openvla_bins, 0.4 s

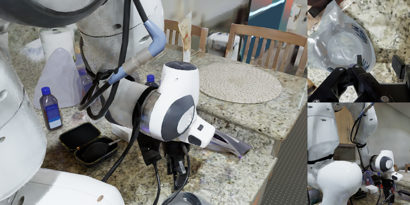R 56 212 744, 0 85 52, -26 -50 82, 52. Camera 659, 0 -85 -52

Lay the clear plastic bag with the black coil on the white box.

128 128 128 128 128 128 153
